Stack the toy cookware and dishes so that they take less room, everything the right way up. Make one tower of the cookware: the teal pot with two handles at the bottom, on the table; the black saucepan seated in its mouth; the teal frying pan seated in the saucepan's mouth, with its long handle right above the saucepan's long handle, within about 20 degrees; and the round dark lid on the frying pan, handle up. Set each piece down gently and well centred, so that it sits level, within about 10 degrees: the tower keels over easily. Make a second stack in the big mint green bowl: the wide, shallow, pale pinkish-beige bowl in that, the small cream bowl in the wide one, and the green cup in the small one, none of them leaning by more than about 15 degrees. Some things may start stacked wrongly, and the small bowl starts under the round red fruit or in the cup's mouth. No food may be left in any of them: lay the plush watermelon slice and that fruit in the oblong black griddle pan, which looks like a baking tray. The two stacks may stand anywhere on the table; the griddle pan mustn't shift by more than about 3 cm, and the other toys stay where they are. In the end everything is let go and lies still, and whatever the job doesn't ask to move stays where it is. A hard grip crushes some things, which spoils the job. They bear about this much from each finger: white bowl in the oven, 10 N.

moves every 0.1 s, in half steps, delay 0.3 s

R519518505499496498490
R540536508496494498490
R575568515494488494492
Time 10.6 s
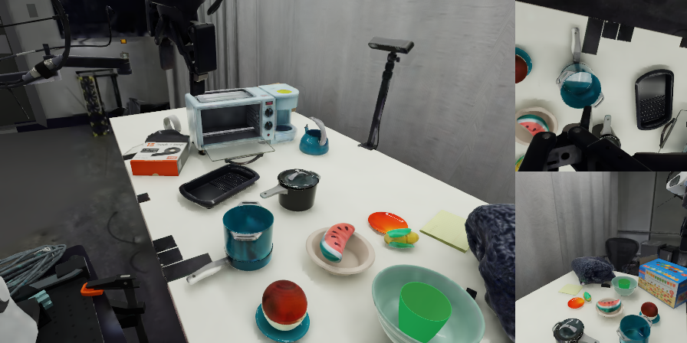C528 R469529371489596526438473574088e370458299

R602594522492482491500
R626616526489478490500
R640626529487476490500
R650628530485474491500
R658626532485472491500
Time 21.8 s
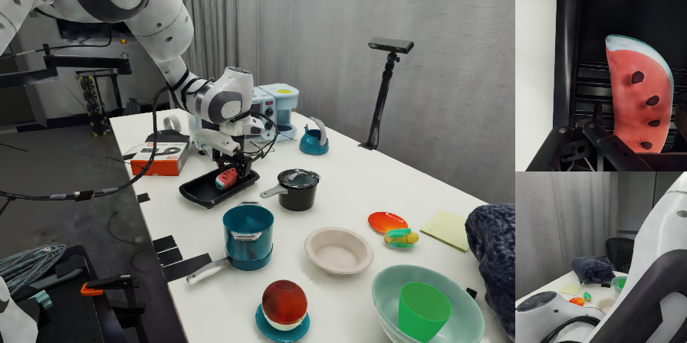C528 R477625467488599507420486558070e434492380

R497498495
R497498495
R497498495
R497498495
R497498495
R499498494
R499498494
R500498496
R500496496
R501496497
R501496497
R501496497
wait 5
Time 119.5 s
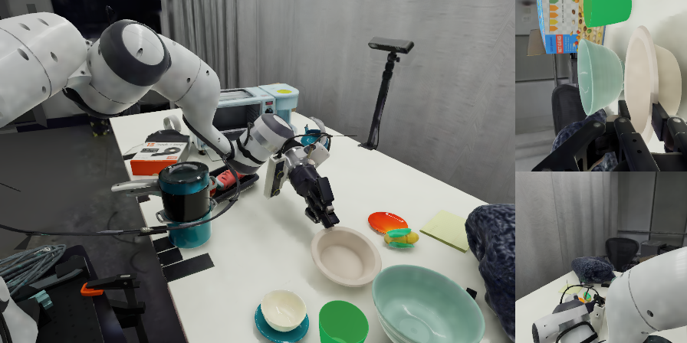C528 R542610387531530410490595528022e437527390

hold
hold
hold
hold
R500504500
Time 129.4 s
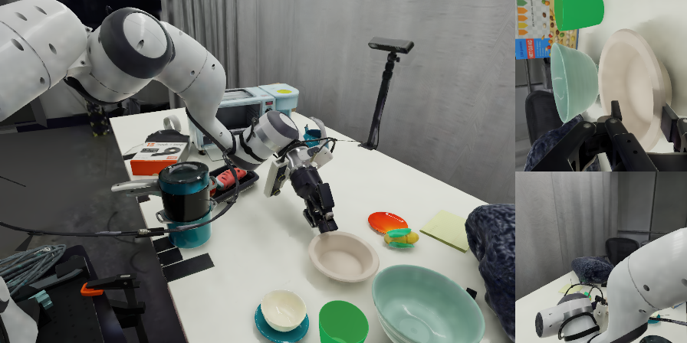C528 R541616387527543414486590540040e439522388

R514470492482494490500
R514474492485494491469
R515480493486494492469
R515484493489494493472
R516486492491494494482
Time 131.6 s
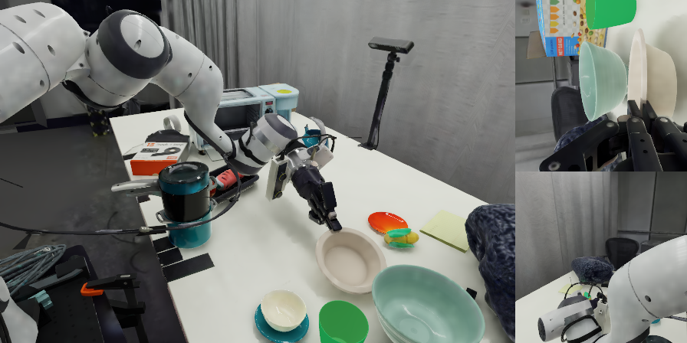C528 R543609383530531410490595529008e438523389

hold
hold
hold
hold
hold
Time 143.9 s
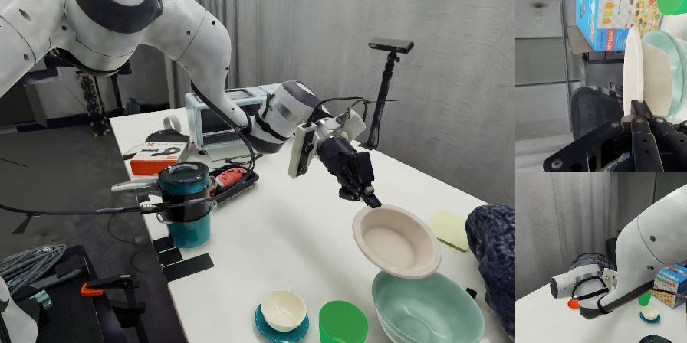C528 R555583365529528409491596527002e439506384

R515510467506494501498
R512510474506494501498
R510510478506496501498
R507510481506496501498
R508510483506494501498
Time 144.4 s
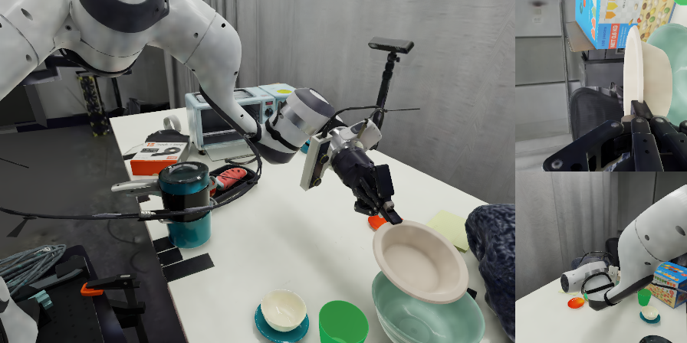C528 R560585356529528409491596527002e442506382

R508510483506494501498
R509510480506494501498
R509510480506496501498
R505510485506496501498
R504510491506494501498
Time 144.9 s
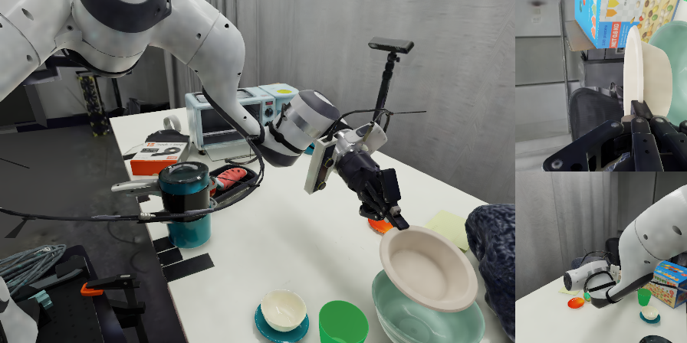C528 R562585353529529409491596527002e443506381

R502508496504494502498
R501508497504494502498
R501508497504494502498
R501508497504496502498
R498506497
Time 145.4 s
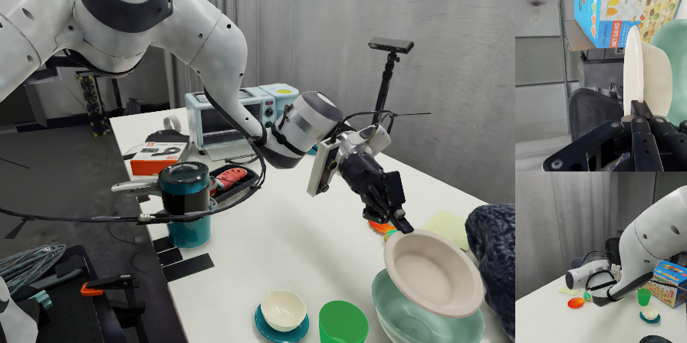C528 R563586352529529409491596527002e444506380

R496502498
R496500498
R496498500
R496500500
R497502502
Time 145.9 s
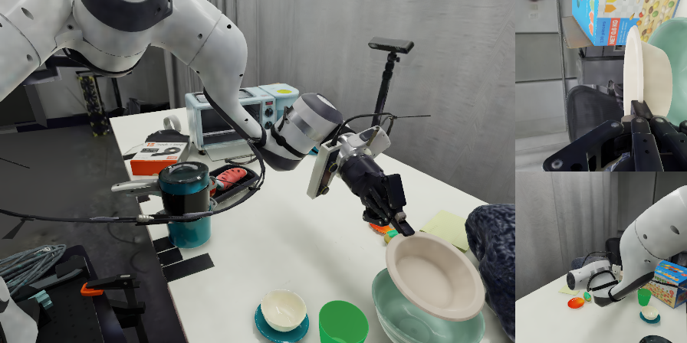C528 R563587351531530410490596528002e444506380

R498504504
R499504503
hold
hold
hold
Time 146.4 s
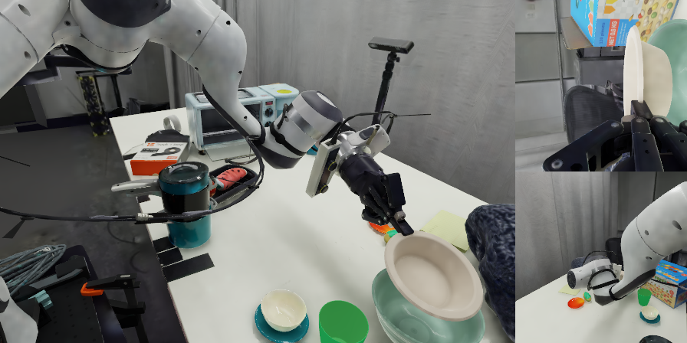C528 R563586351531531410489595529002e444504380

hold
R501516497
R502530499
R502544499
R504554500
R507558500
R510558501
R514556503
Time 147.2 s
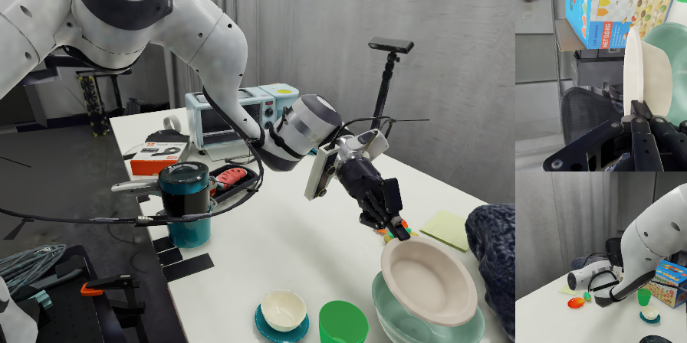C528 R562590351530532410489595530002e444505380

R515552505
R518542506
R516534507
R516532507
R516524507
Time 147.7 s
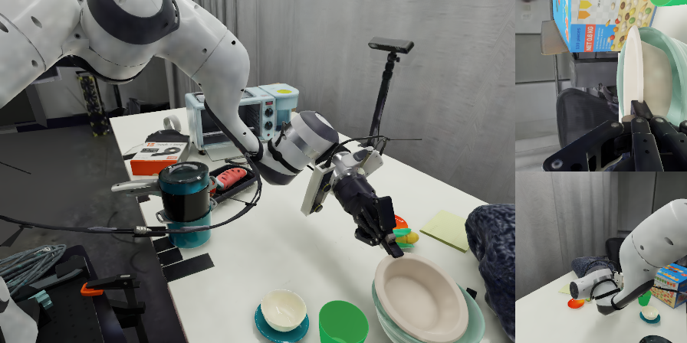C528 R561599350530531410488595529002e446510380

R514520508
R513516506
R511514507
R510514505
R510514505
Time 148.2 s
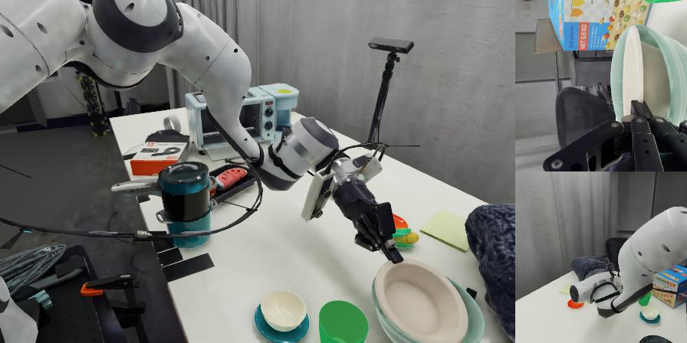C528 R561601350531531410488595528002e447512380

R509514504501500497519
R507510503501500497519
R506504501501500497516
R504498500500500500506
R502496499
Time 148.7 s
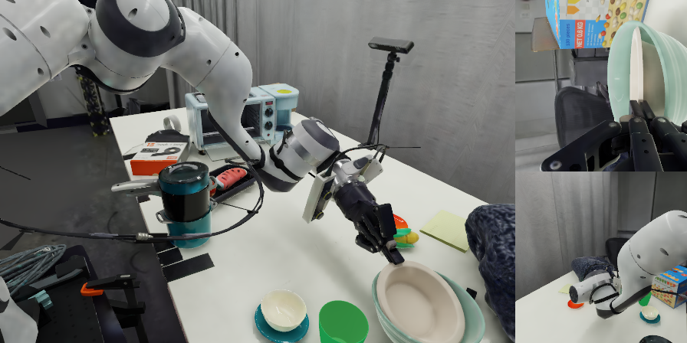C528 R562603351531531410489595529010e447514380

R501496497
hold
hold
hold
hold
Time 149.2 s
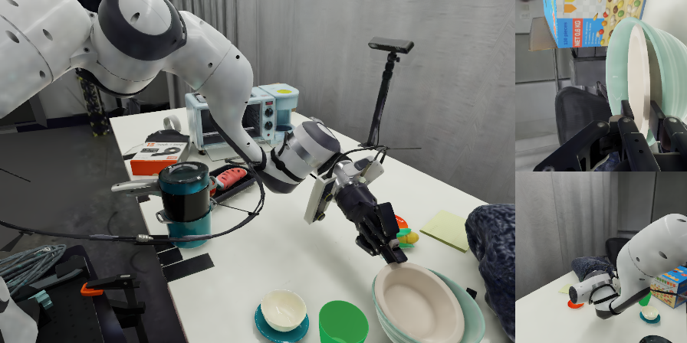C528 R563604351531531410490595529021e448515381

hold
R496498505513500506500
R494498509527500509500
R489496509541500513500
R484492508548502517500
R475492506552502520500
R469494510556502522500
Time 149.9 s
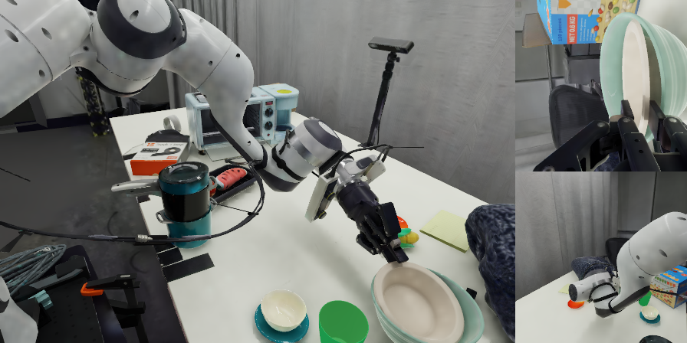C528 R564604352531536412488593534021e448513380

R464496515556502522500
R461496517556502522500
R463496516541500517500
R465496512526500512500
R465500512514500508500
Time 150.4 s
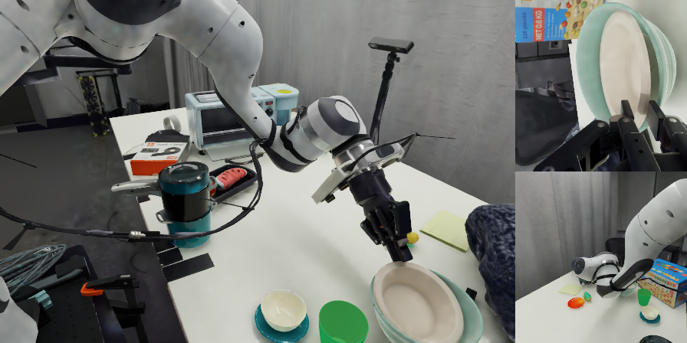C528 R566604353526563427480578560021e450500372

R467504511509500506500
R470504512506500506500
R474502507505500504500
R480498505
R487494501
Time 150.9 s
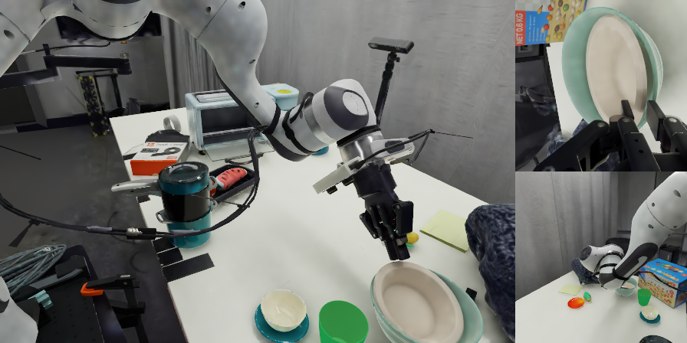C528 R564603354523573435477569569021e450493367

R494494499
R500498496
R502500496
R505502497
R504502500
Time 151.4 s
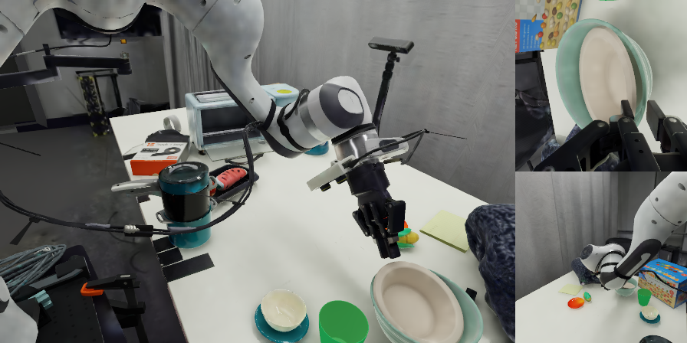C528 R560603355521575437476566571021e449491366

R504500500
R506500499
R504500500
R504502500
R504502500
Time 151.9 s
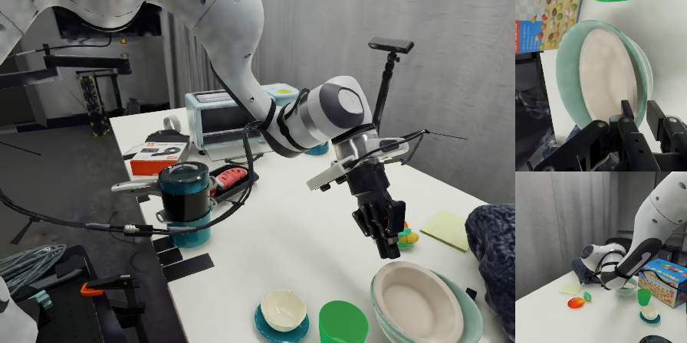C528 R560603355521575437475566571021e449490365

R504502500
R503514501
R501526502
R501526502
R503530501
R503528498
R506520499
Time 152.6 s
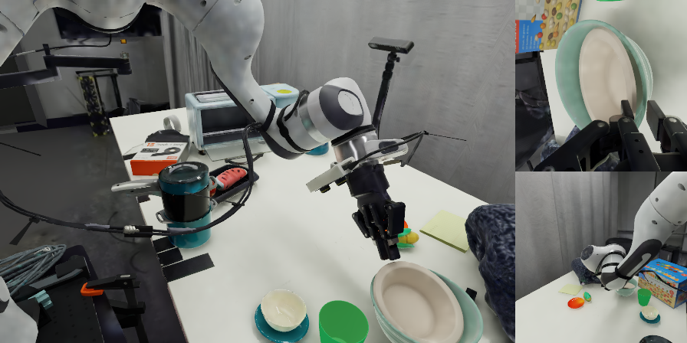C528 R560604355522575437475567570021e450491366

R508518498
R509518495
R510518496
R509520495
R509520495
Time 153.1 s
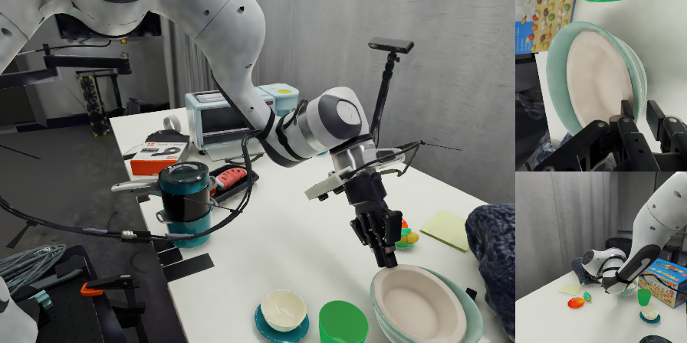C528 R560608354522574437475567570021e450493366

R510518496
R509514499
R508510502
R508506502
R508506502
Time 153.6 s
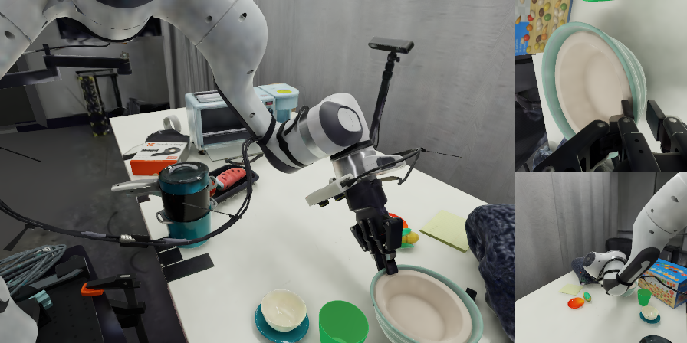C528 R560611353522574437475567570021e451494366

R508506502
R508506502
R504504500
R502504499
hold
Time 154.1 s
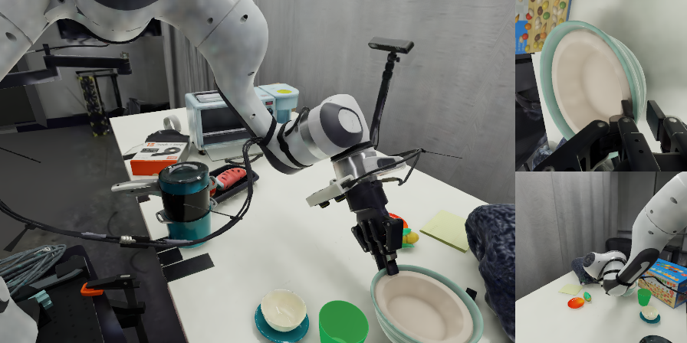C528 R561611353522574437476567570021e452495367

R499496503
R499494503
R497494502
R496496500
R496496500
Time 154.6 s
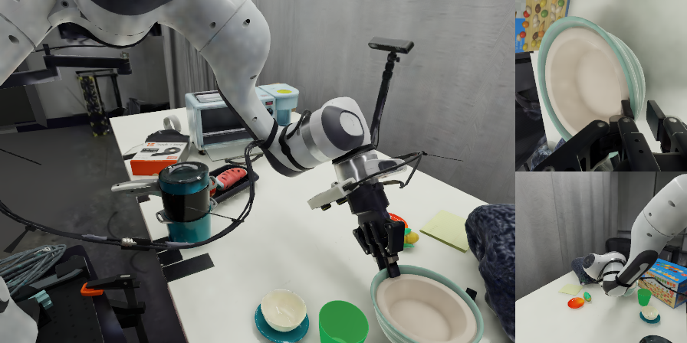C528 R562613353522574437476567570021e452496367

R496496500
R496496500
R493476507
R491454515
R470426521510506501500
R451404523520510502500
R403428499540520504540
R358460475555526506540
R328500453566532509540
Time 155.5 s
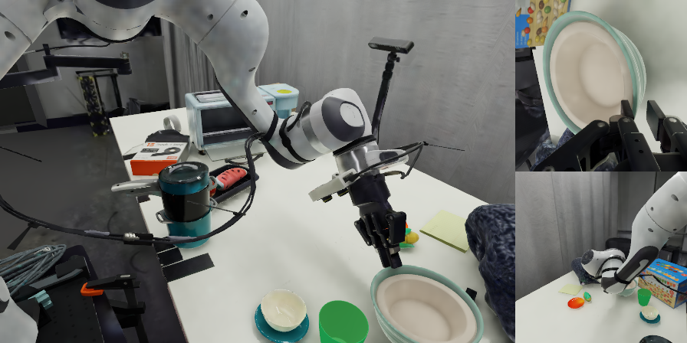C528 R562607356523575439477566572021e451493365

R313524444572536507540
R310534443572538510540
R315534447570536511536
R333528457564532512527
R354520461556528510518
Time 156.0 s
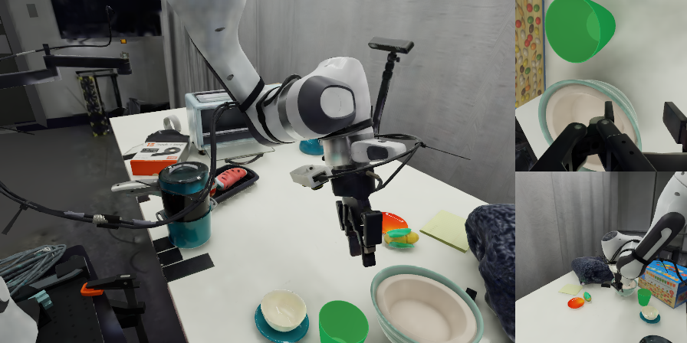C528 R543604351512592463493538592056e443474352

R386510471537518508508
R411504477523508503500
R443500491512502500500
R462496500508498498500
R478496502
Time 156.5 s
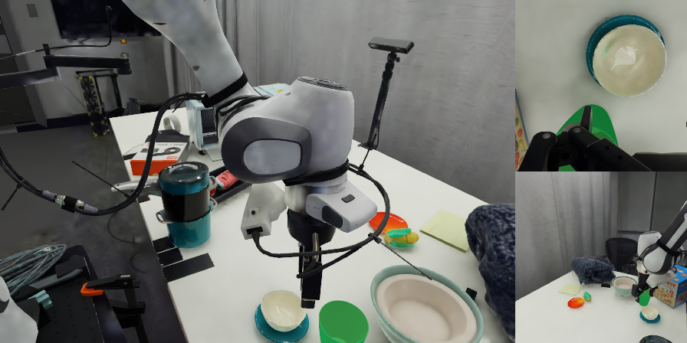C528 R518610342499600496512504599088e437463336

R486496499
R488496496
R488496496
R488496496
R492496498
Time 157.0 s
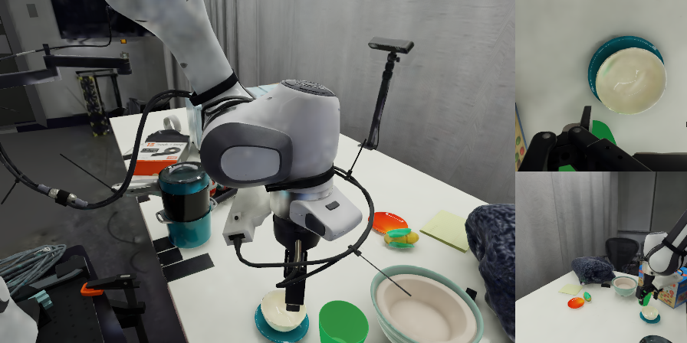C528 R514611342499600499513501599088e434461334

R496498500
hold
hold
hold
hold
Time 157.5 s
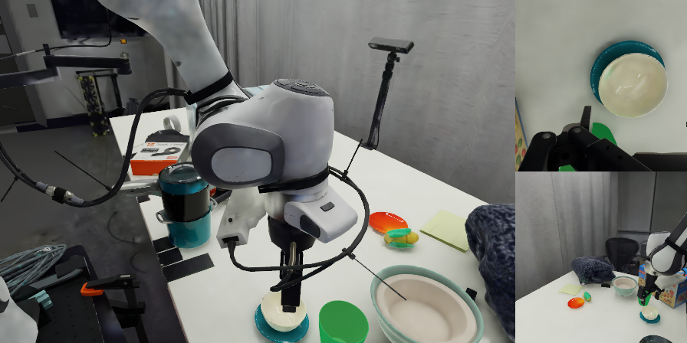C528 R512610342500600500512500599088e433461333

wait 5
R497524502495500503500
R490544504490500504500
R490550504490500504500
R493552504490502504500
R497548502489502502500
R501540502491502501500
R506536501493502500500
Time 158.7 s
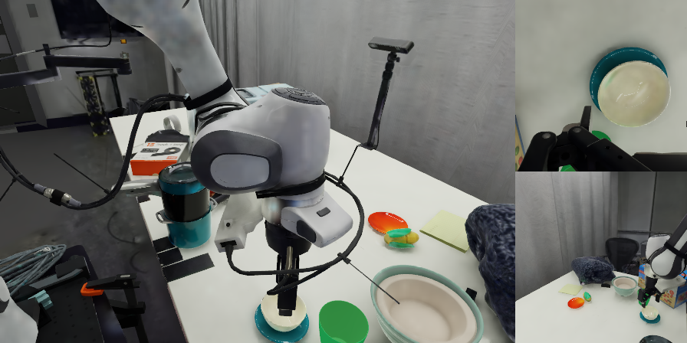C528 R510614342499600499511501599088e435462334

R510532501
R510530501
R511528503
R511526503
R513528502
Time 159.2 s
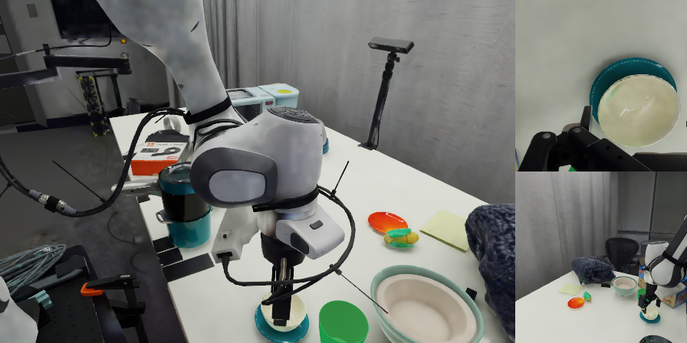C528 R509620342498600496511504599088e439465337

R513526502
R513522502
R513516502
R513512502
R511508503
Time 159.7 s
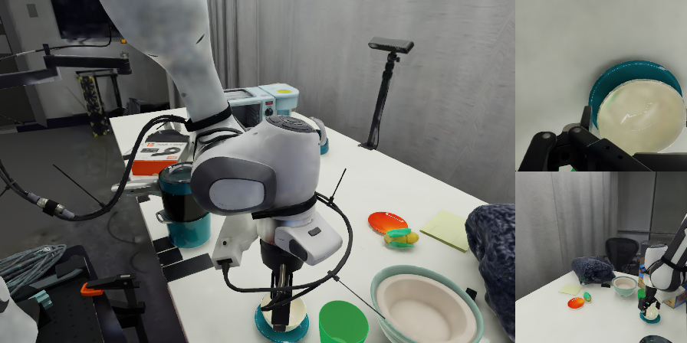C528 R509623342498600495511505599088e441466339

R511508503
R509508504
R506506501
R503504501
hold
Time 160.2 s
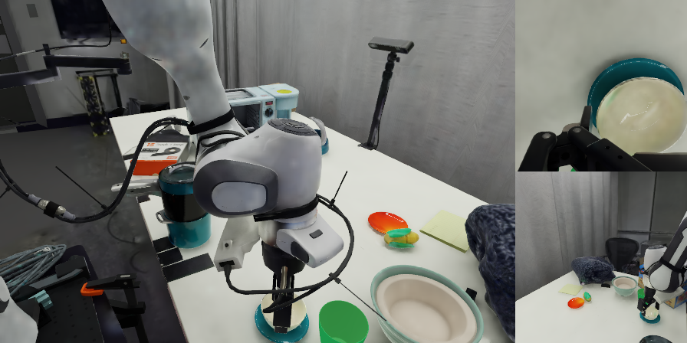C528 R509624342498600495511505599088e442467339

hold
hold
hold
R497498499501500502460
R497498499501500502460
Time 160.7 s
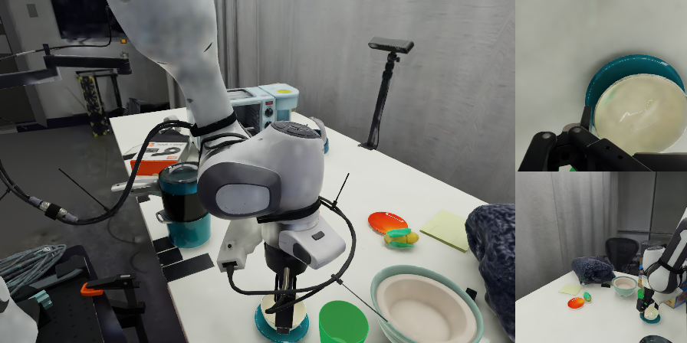C528 R510625342498600495512505599088e443468340

R497498499501500502460
R497498499501498502460
R497498499501498502460
R497498499500498500460
hold
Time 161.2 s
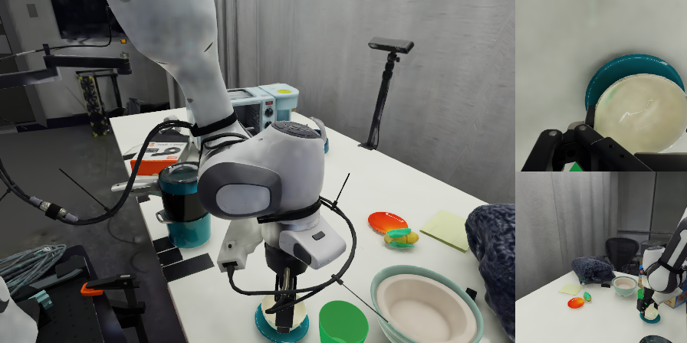C528 R510625342498600495513505599081e443468339

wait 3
R497474499
R497448499
R502404499501496502490
R505366497502492499490
R525336494502488499490
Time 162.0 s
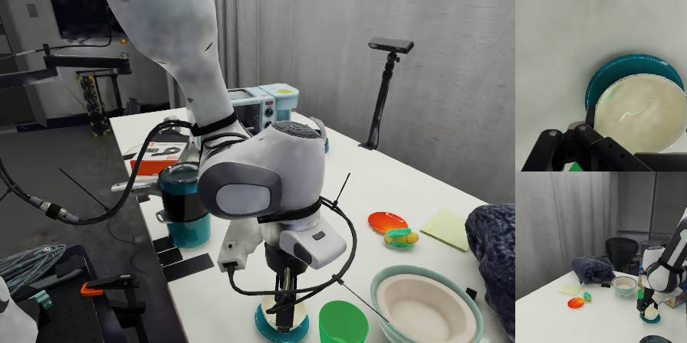C528 R511625342498600495512505599081e442467339

R540324492503488498490
R582352488503488498490
R618386482503486498490
R649446474500484500490
R671496473500484500490
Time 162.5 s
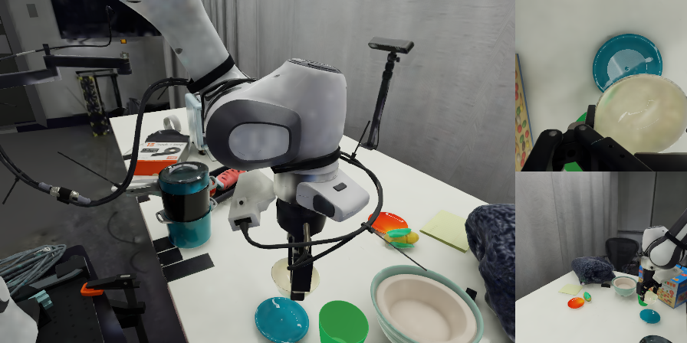C528 R516601342498600497506503600081e431459332

R685536473498486501490
R693560478498486501490
R680568483499486503490
R667568489499488503490
R635560495499490503490
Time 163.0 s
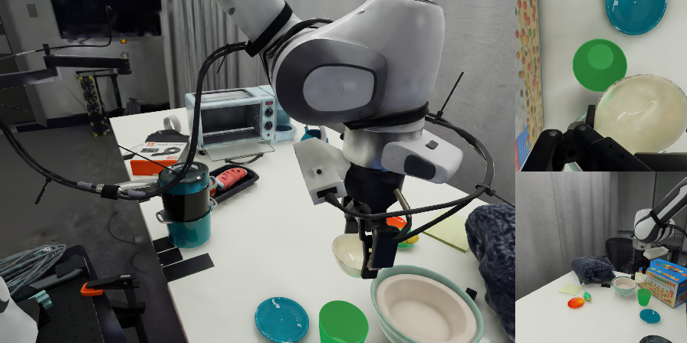C528 R540589337501600500496500600081e437463331

R608550500498494501490
R573534504
R545522508
R527512509
R519508507
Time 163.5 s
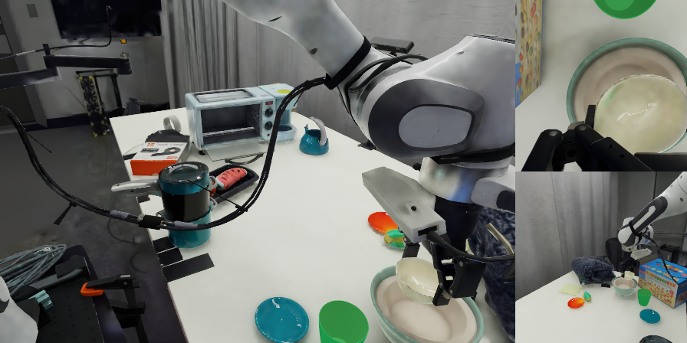C528 R564598333500600500490500599081e456478334

R514506508
R513508506
R509510504
R507508503
R503506501
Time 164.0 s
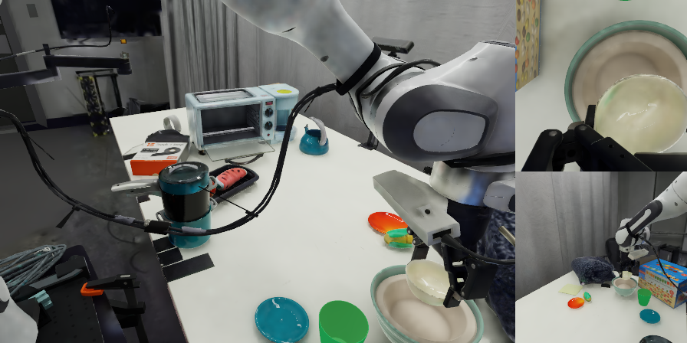C528 R567599334500600499489501599081e459482335

hold
hold
hold
hold
hold
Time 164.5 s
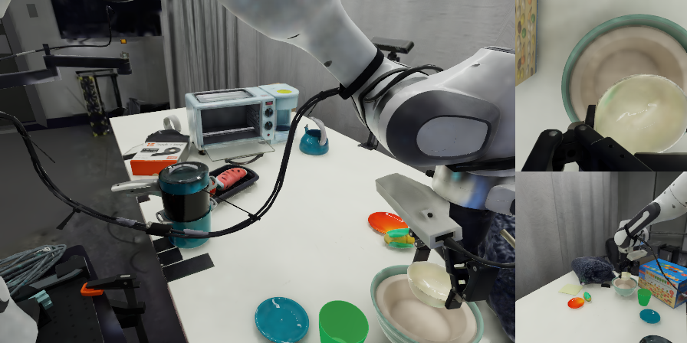C528 R568600334500600499489501599081e460484335

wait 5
R497516499
R496536500
R497554499
R499564498
R502554496
R508548498
R510542496
R512538497
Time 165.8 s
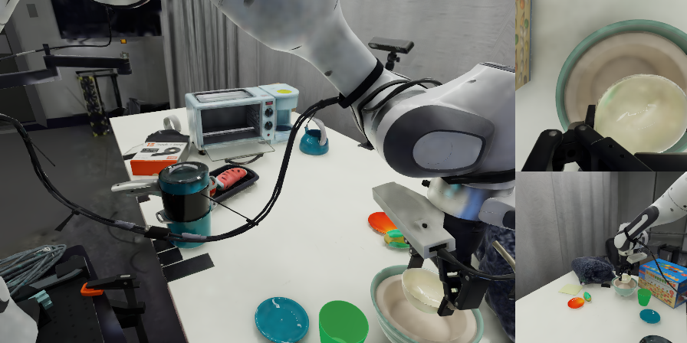C528 R567606335498600500490500599081e461485335

R512534497
R512532497
R512530497
R514526496
R514526496
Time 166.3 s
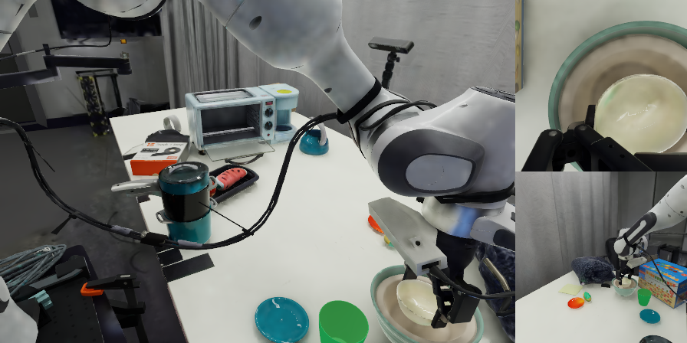C528 R566612335497600500490500599081e463488336

R515526498
R515522498
R515518498
R515514498501498494490
R515510498501498494490
